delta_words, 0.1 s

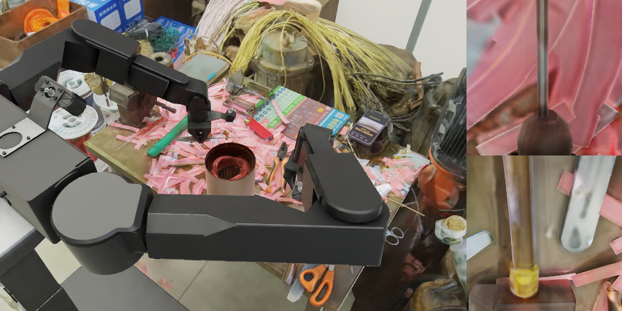R 173 786 621, -1 100 0, -92 -1 39, 58. L -102 883 898, -1 100 2, 4 2 -100, 19. Camera 930, 0 73 68, 100 0 0

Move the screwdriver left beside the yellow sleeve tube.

R right 0 tipaway 0 open 1 L left 15 up 7 near 29 tipnear 1 ccw 7 tipright 1 close 19
